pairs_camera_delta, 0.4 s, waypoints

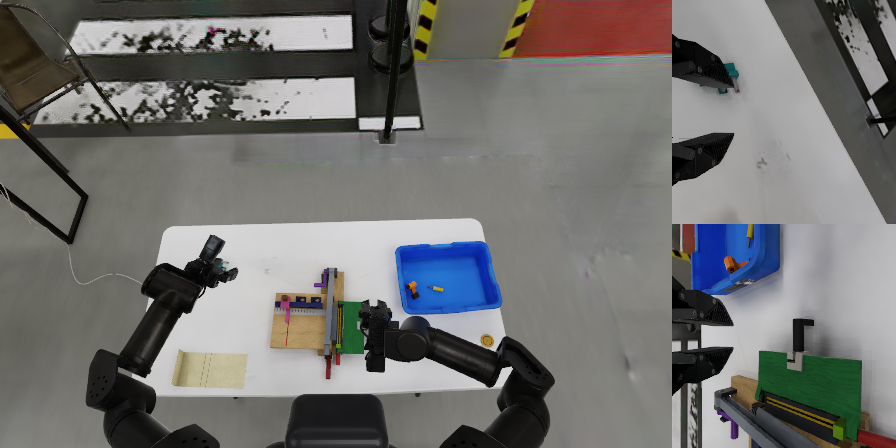R 114 246 1247, 3 -10 99, -100 -1 3, 25. L -360 141 1346, 16 -5 99, 87 47 -12, 53. Camera 1339, -2 -49 -87

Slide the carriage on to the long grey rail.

R: position x=+0 y=+0 z=+0 grip=-1 | L: position x=-80 y=+25 z=+24 rotation rx=-5.3 ry=-1.2 rz=-16.6 grip=+1
